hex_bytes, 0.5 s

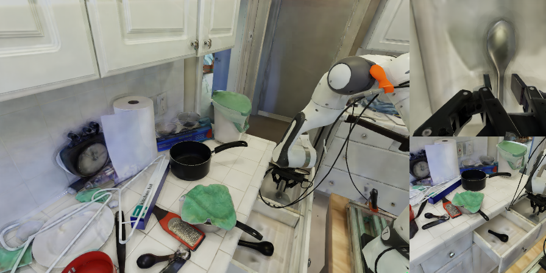R 460 764 774, 0 100 -3, -87 2 49, 32. Camera 598, 3 52 86, 100 -6 0

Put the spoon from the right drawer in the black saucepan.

8047FE85C80E7F57FFFF4
